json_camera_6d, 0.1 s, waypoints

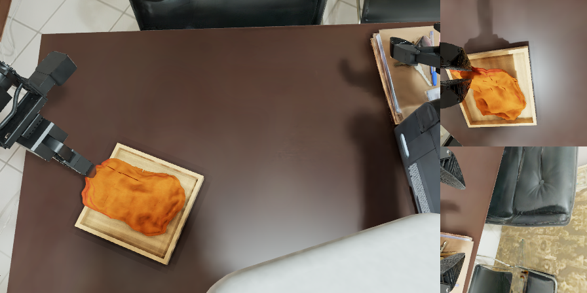R 373 -226 753, -27 -52 81, 94 -31 11, 92. L -257 50 750, 34 48 81, 81 29 -51, 10. Camera 831, 0 -33 -94
{"right": {"position": [0.373, -0.226, 0.753], "rotation": [-0.193, -0.792, -0.579, 0.943, -0.312, 0.113], "gripper": 0.092}, "left": {"position": [-0.257, 0.050, 0.750], "rotation": [0.486, -0.824, 0.292, 0.807, 0.295, -0.511], "gripper": 0.010}}

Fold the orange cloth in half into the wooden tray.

{"right": {"position": [0.373, -0.226, 0.753], "rotation": [-0.193, -0.792, -0.579, 0.943, -0.312, 0.113], "gripper": 0.092}, "left": {"position": [-0.272, 0.045, 0.754], "rotation": [0.485, -0.824, 0.294, 0.822, 0.316, -0.474], "gripper": 0.000}}
